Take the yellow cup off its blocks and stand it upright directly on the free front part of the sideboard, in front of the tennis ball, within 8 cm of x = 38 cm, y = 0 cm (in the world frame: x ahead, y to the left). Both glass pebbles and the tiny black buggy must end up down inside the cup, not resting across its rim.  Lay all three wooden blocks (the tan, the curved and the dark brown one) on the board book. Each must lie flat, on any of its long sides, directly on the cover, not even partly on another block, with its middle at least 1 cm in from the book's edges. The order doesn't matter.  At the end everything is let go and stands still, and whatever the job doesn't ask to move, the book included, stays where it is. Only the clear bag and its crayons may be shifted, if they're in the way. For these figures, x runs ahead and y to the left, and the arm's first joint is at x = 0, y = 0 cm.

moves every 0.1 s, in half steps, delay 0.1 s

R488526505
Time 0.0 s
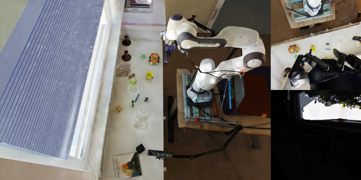C564 R558764440498599486471486405088e673703413

R475554513502500500500
R466570518
R468566517504502500500
R472558517506502499500
R474560517506502499500
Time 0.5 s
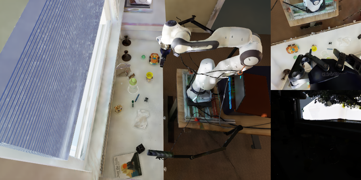C564 R552778443498599488470488405088e667700414

R471564515506502499500
R472562517506500501500
R472562517506500501500
R472562517506502499500
R470562517506502499500
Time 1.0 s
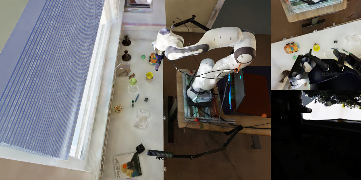C564 R545794447499600493469492405088e656696416

R467562516506502499500
R469562515506502499500
R473558515506502499500
R475550515506500499500
R483536510
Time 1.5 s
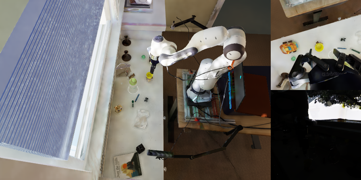C564 R538810450500600497467497406088e642693419

R485528508
R487522507502502500500
R489520507
R490518505
R492514505
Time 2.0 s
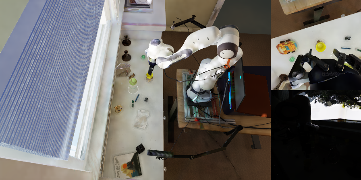C564 R535817452501600498467499406088e633692421

R492512505
R492512505502500502500
R492512505
R494510503
R496506502
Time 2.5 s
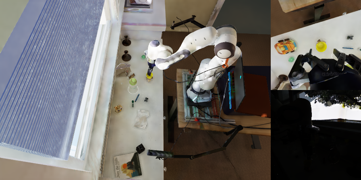C564 R534821453500600499467499406088e630692422

hold
hold
hold
R496514500
R494530501
R494542499
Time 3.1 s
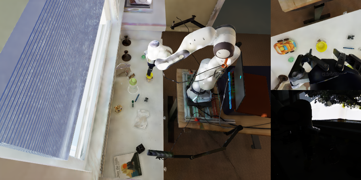C564 R533823453500600499467499406088e628692422

R494538497
R496518496
R498514498
R500516498
R500522498
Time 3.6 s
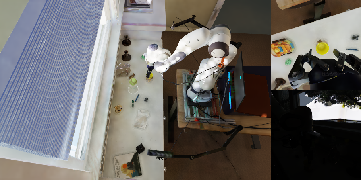C564 R533830453500600500467500406088e622693423

R498520498
R498514498
R498514498
R500514498
R500512498
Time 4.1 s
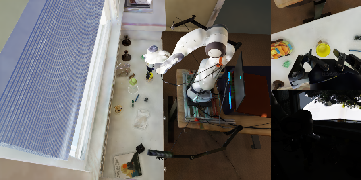C564 R532834453500600500467500406088e619694424

R500504498500500500460
R500500498500500500460
R500500498500500500460
R500500498500500500460
R500500500500500500460
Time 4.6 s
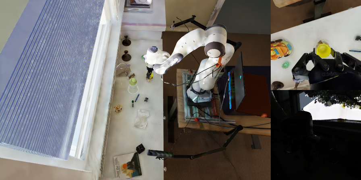C564 R532835453500600500467500406061e618694424

R500500500500500500460
R500500500500500500460
R501492488500500500460
R499484476
R504486457
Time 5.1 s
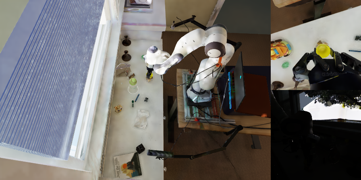C564 R532834451500600500467500406058e618694424

R507494449
R516510440
R520514438
R524516439
R521522448
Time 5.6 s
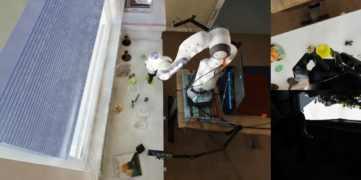C564 R535835437501600500467500406058e622693421

R516526458
R511528469
R505522475
R504516479
R504510485
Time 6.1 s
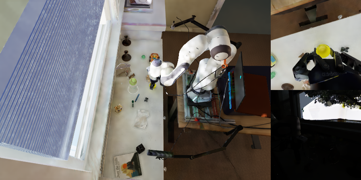C564 R539841427500600500467500406058e620693420

R503512494
R500514498
R498518498
R498516498
R498514498
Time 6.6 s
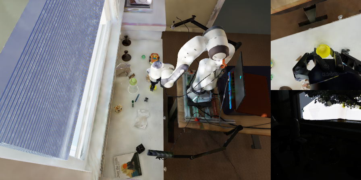C564 R540845426500600500467500406058e618694420

R498510500
R498506500500500500520
R498500500500500500520
R498500500500500500520
R498500500500500500513
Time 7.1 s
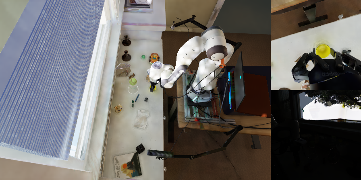C564 R539846426500600500467500406070e616694420

hold
hold
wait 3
R500472500
R500442500
R487434513502490504500
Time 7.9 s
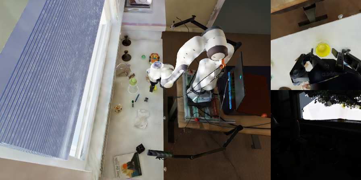C564 R539843426500600500467500406078e617694420

R472450525505480508500
R458480541505472512460
R450486543505468514460
R450492541504468516463
R452494537504466518474
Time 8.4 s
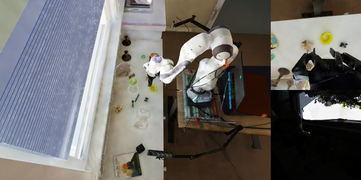C564 R529833434490599503489502401059e623693420

R454500537502466518484
R455504535502466516494
R455506535500468516500
R457506535500468518500
R463506532498470516500
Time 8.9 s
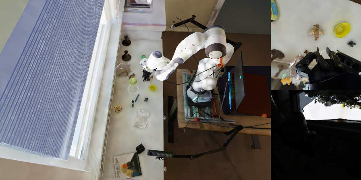C564 R517833444475597500519505402038e616694423

R474506521497480510500
R472504523497480510500
R482504516499484508500
R473506527495480511500
R463508532496470515500
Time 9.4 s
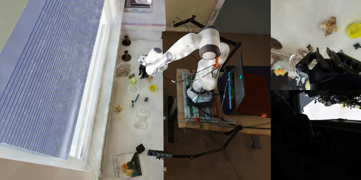C564 R511835450466594493538507408038e608696423

R454506541492470517500
R460508536493474513500
R470506525495480509500
R483502512499490506500
R487502511499492506500
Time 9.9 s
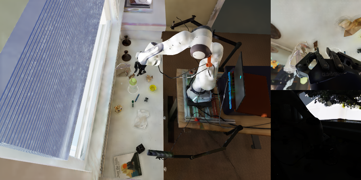C564 R502836458459589480556507418038e599700427

R487502511498490504500
R484502516496492504500
R488502515498494502500
R491502509498494502500
R491502509498494504500
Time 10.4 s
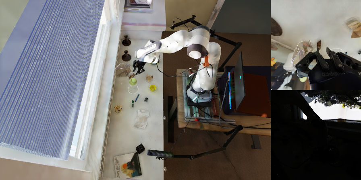C564 R499837460458587476562508422038e596702429

R491502513498494504500
R491500511498494502500
R494500505
hold
hold
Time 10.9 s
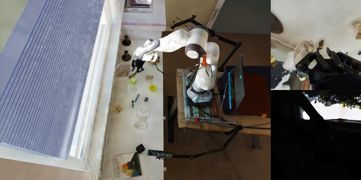C564 R497837462458586473565508424038e594703430

hold
hold
R491514495
R485526490
R481528490
R483522496
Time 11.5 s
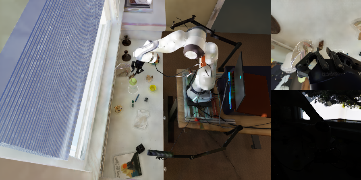C564 R495841461458587472565507425038e592704430

R488514497
R490516497
R490518497
R490512497
R490512497
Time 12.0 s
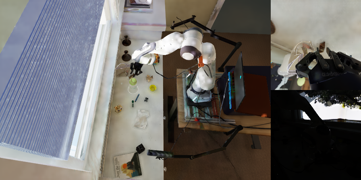C564 R493845460458587473565508425038e587707431

R492512497
R492512499
R494506501502502502462
R496500502502502502462
R500500500500500502465
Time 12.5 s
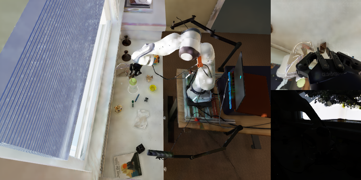C564 R491847459458587473565508424030e585708431

R500500500500500500476
R502500500500500500479
R500500500500500500479
R500500500500500500479
R506478503
R513454507
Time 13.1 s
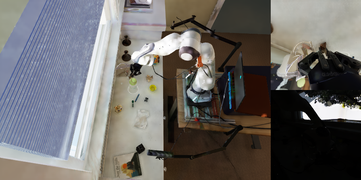C564 R492847459457587473565509424021e587707431

R525414507
R533394505
R533388492
R530392479
R524400459
